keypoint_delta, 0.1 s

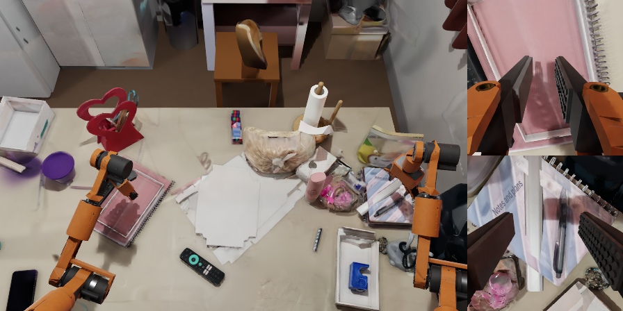R 531 1171 543, 23 96 15, 57 0 -82, 58. L -356 1226 543, 2 99 13, 69 8 -72, 21. Camera 1307, -1 87 49, 100 1 0

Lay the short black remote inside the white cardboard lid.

R494482481493500512509500487 L538502457513500480513499517
